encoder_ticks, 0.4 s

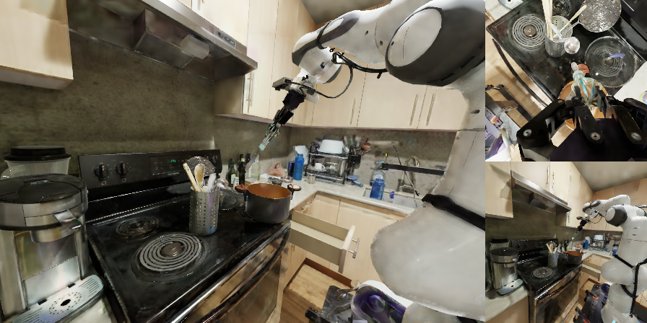R joints -62 -2 17 -89 28 93 88, 312 490 992, -27 41 -87, 72 69 10, 26. Camera -376 149 967, 80 58 -17, 59 -80 6
1342,2023,2242,1041,2372,3110,3054,26

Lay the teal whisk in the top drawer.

1308,2033,2210,1066,2381,3088,3080,0
